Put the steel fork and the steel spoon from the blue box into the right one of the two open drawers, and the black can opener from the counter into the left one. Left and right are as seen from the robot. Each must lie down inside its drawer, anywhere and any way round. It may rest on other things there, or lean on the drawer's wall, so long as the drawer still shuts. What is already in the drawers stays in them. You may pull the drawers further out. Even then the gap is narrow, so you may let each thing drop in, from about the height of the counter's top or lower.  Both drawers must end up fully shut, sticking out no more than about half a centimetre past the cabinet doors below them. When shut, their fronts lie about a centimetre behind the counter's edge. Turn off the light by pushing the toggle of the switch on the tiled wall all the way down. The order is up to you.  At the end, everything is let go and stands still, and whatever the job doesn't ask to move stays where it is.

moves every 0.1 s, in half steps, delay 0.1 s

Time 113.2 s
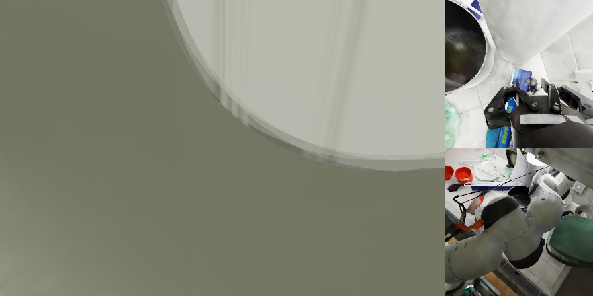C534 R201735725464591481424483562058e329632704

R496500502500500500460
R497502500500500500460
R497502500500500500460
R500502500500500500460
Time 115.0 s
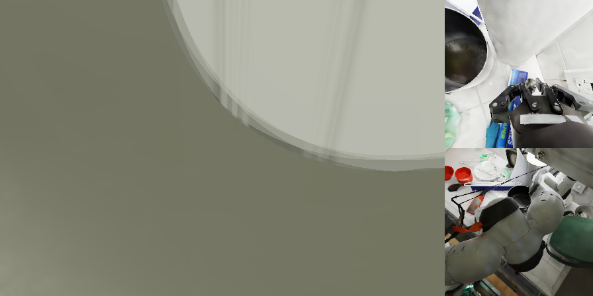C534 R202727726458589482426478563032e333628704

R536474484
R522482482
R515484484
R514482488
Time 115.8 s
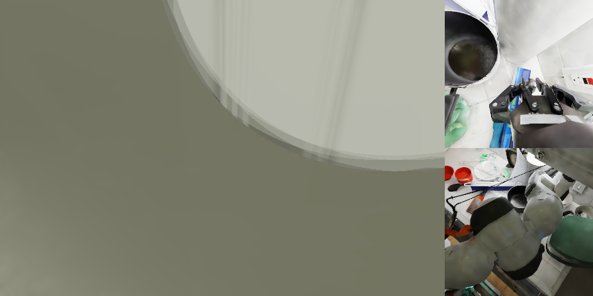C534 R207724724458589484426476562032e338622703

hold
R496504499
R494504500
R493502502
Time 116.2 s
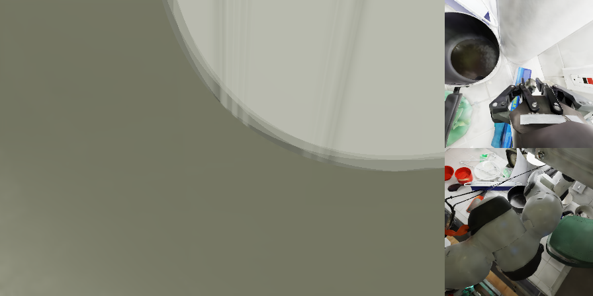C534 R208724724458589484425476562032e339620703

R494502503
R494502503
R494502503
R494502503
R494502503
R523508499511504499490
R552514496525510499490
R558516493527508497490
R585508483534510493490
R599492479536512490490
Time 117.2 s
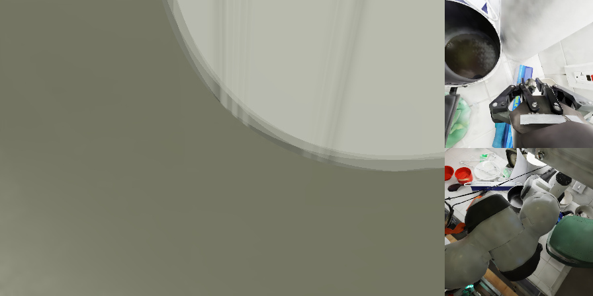C534 R211726724456589491428470562032e339617701

R606482477540514488490
R615468471540514485490
R617456466537512485490
R617446463535512485490
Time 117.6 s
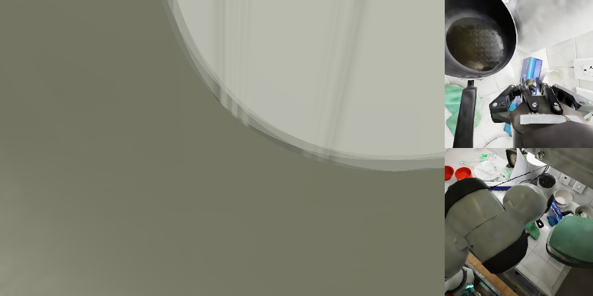C534 R222728721459591507429463560032e339606690

R600448469528510487490
R611434457526510483490
R623420447527508479490
R641408436524506473490
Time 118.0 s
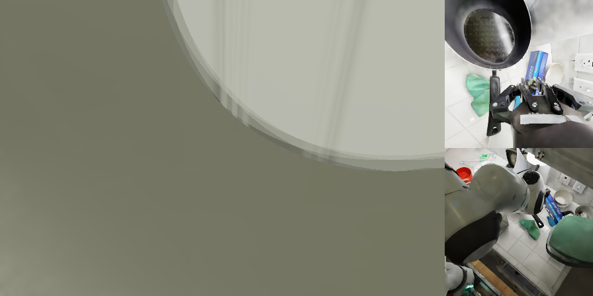C534 R234722716465592519429460558032e342595675

R618426450519506476490
R626422447518506474490
R625438454513500474490
R627448455509498475490
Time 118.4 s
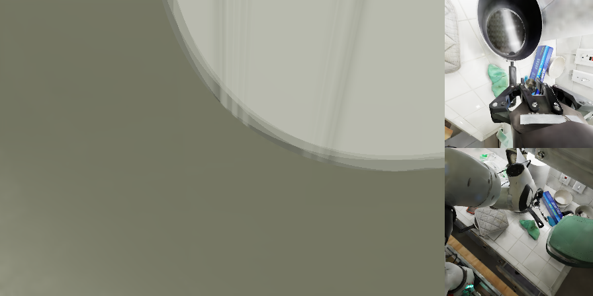C534 R249710708476593527426464557032e352585656

R625454457504496477490
R603464466505496480490
R602474471502492483490e575490422
R605484473496490483490e576494437
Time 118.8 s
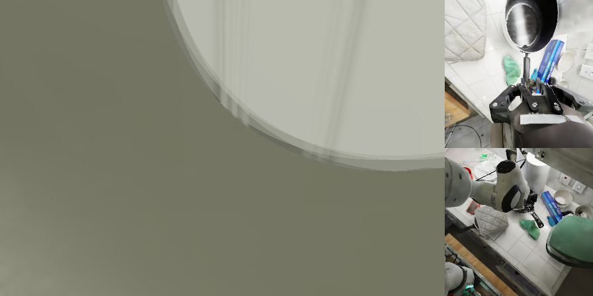C534 R263706704483595527423470556032e361582642

R612490472492490485490
R596492474492490488490
R595498475488490489490
R599506474485488489490
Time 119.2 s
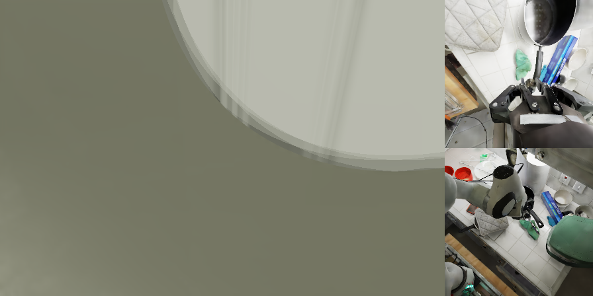C534 R276706702487597522420477556032e369581637

R606512475481486491490
R588510477484486491490
R590512478483484492490
R591514477481484494490
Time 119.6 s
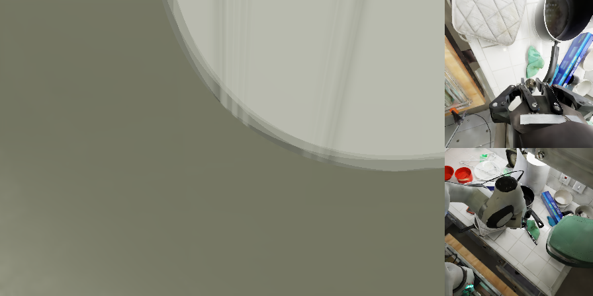C534 R288709701490599513417485554032e375581635

R598520478477482496490
R583514480480484495490
R583516480479484497490
R583518480477482498490
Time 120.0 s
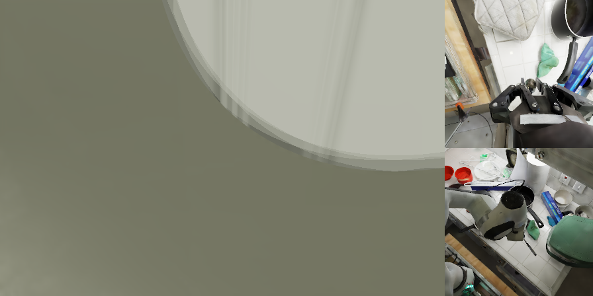C534 R300713700492600503414491551032e379582635

R590522481474480498490
R576518482477482498490
R576520485477482498490
R577522489476480500490
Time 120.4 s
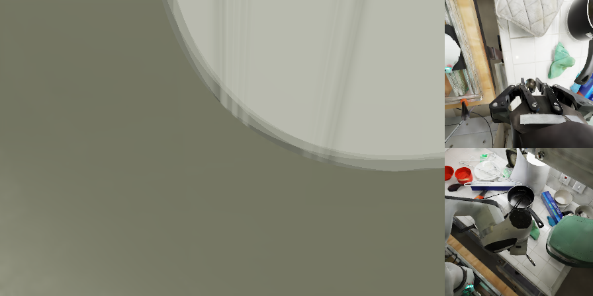C534 R312717700493599492411497546032e382582636

R586528491473480500490
R573526496477482501490
R575534500476482500490
R577540502475482501490
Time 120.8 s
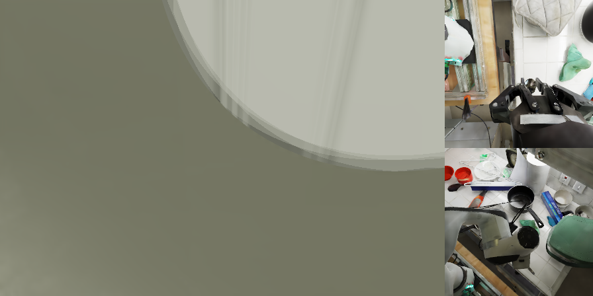C534 R323721700492598480407500538032e383582640

R585548504472480501490
R571540508476482500490
R563550511477484498490
R555560514480484498490
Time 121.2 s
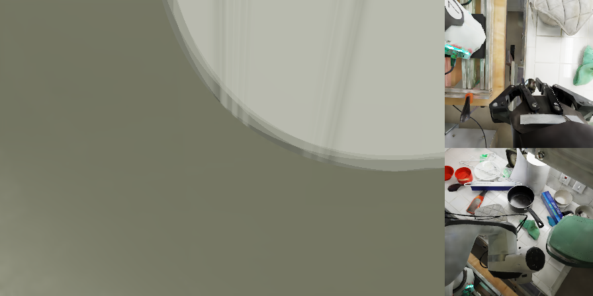C534 R333727699492595470405502532032e380582645

R556572513477484498490
R545560513483488498490
R530562514488490495490
R516564515494492495490
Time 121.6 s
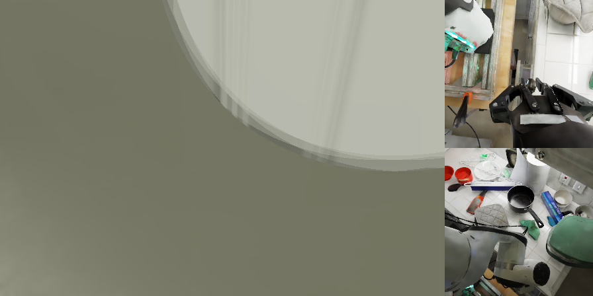C534 R340736700492592461404503527032e371582656

R506564514498494496490
R503566511498494496490
R502548510498494496490
R500532508498494496490
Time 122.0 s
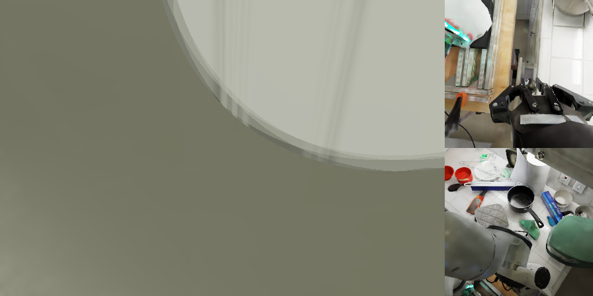C534 R341744700492591460404503527032e363584663

R499516510500494497514
R495506509501494499512
R493502507500494500512
R495502506500494500507
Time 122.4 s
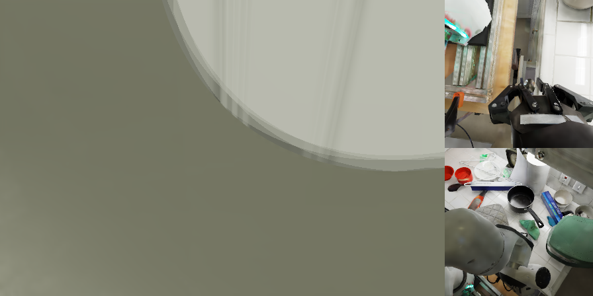C534 R342746701494591460404505526044e359586666

R496502504
hold
hold
hold
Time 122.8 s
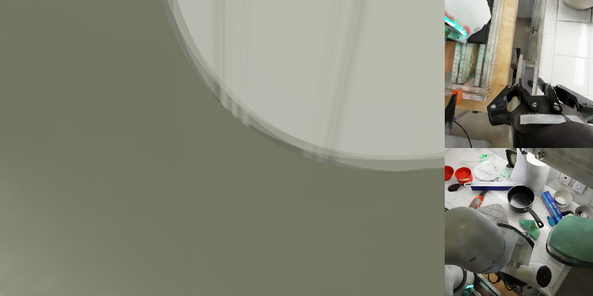C534 R341747702494592460403505524043e359586667

hold
hold
hold
R522492517505510494460
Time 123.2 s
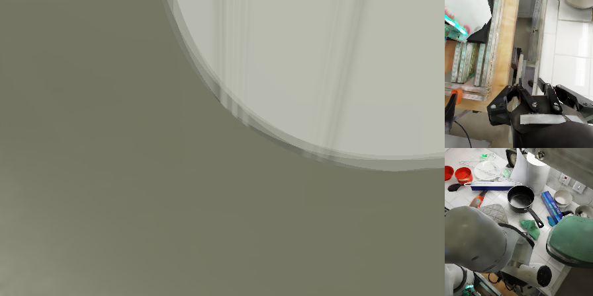C534 R341747702495591460403505524043e358586667

R544488537511520491460
R552486544514522491460
R564484555516532488469
R567482560521540486479
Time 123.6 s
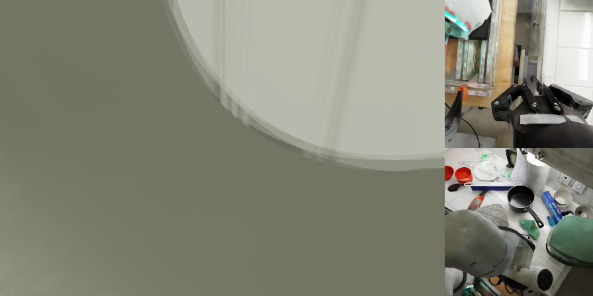C534 R346747706496593463405507530017e359586667

R549482547518532489488
R546484544517536491500
R545486543516540488500
R549490547518548486500
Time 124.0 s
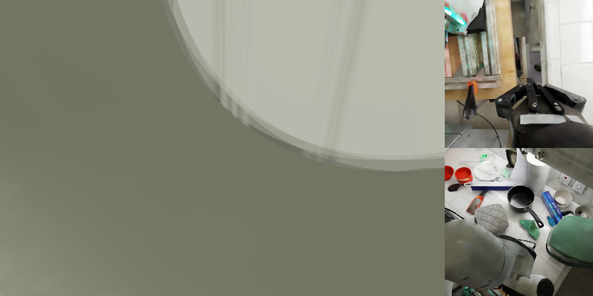C534 R355746714496596472412511547000e362586668

R552494550518550486500
R554496554518552486500
R558500558516552485500
R561504561515550484500
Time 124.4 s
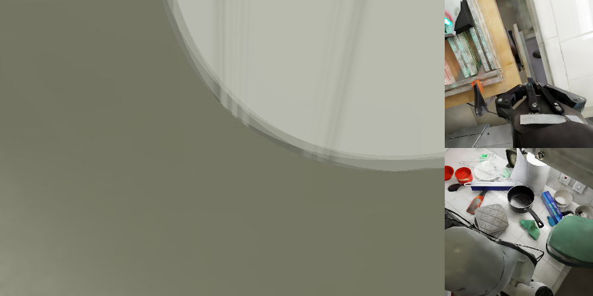C534 R361746722496598480427511567000e363586669

R558506561512546484500
R552506553511540485500
R545506546509534487500
R537506539509528490500
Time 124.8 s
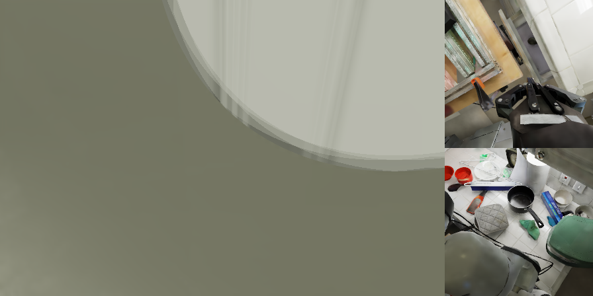C534 R368746729499599485440511579000e362587671

R531504534508524491500
R528504528507520493500
R525502526505518494500
R524502521505518494500
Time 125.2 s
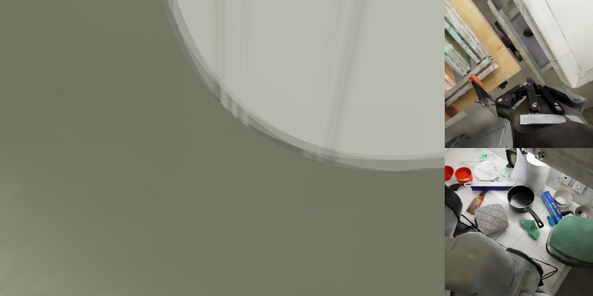C534 R371747733502599488447511584000e361588673

R524502521507516495500
R522502520507516495500
R519502517506514497500
R515500513504512496500
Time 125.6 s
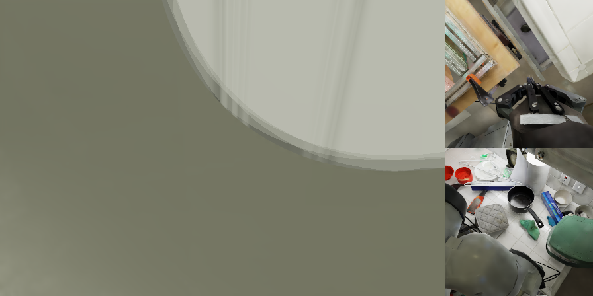C534 R373747736503599489452511587000e360589675

R510500509503510497500
R510500507504508498500
R509498505504508498500
R507498504504508498500
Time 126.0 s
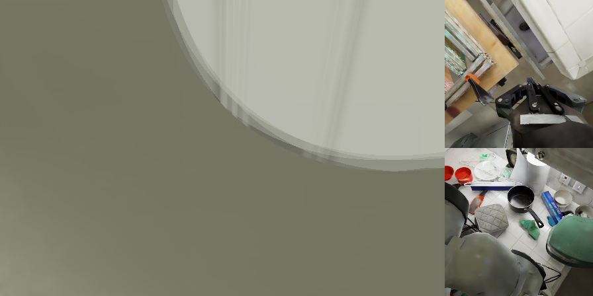C534 R374747737503599490453511588000e360589675

R507498501501506499500
R504500498
hold
hold
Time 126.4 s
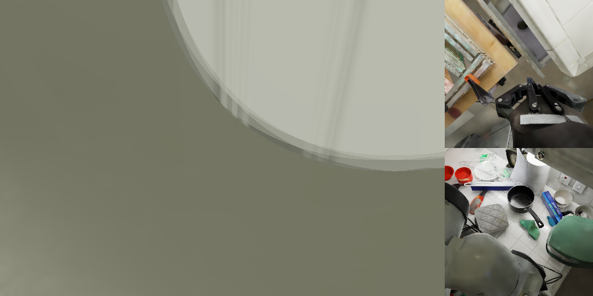C534 R375747737504599491456510589000e360589676

hold
hold
R506526497503494506500
R508554497503490511500
R507552495503490511500
